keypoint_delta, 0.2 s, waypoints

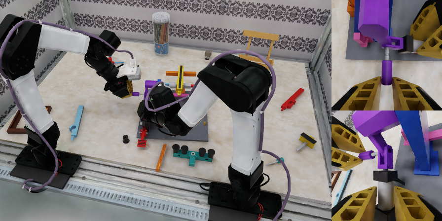R -72 694 711, -47 48 74, 82 54 17, 22. L -133 668 771, 55 83 -1, -6 3 -100, 14. Camera 755, 0 70 71, 100 1 0

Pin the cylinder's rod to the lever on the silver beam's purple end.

R500500500518512504482488496 L504502501503498516501498488
